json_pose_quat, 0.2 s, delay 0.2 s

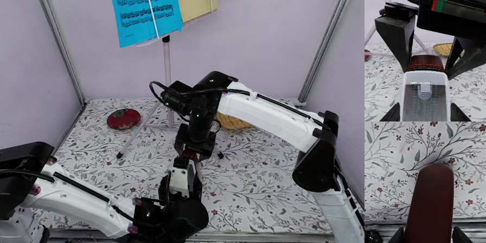R 232 3 175, 7 17 -98, -20 -96 -18, 51. L 179 16 158, 97 -18 -14, -18 -98 3, 55. Camera -177 10 653, 76 3 -65, 3 -100 -1
{"right": {"position": [0.232, 0.003, 0.175], "rotation": [0.089, -0.990, 0.103, -0.026], "gripper": 0.051}, "left": {"position": [0.179, 0.016, 0.158], "rotation": [0.069, 0.752, -0.058, 0.653], "gripper": 0.055}}

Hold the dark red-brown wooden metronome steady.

{"right": {"gripper": 0.046}, "left": {"gripper": 0.052}}
